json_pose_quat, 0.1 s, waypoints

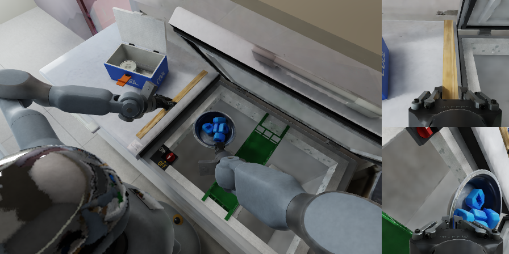R 449 3 74, 46 42 -78, 53 58 63, 9. L 505 309 67, 71 2 -71, 3 -100 0, 30. Camera 117 -136 883, 36 31 -88, 65 -76 0
{"right": {"position": [0.449, 0.003, 0.074], "rotation": [0.146, 0.351, 0.875, 0.299], "gripper": 0.009}, "left": {"position": [0.505, 0.309, 0.067], "rotation": [0.005, -0.923, -0.012, -0.384], "gripper": 0.030}}

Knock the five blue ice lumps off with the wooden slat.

{"right": {"rotation": [0.142, 0.357, 0.874, 0.297], "gripper": 0.002}, "left": {"position": [0.506, 0.310, 0.067], "gripper": 0.000}}
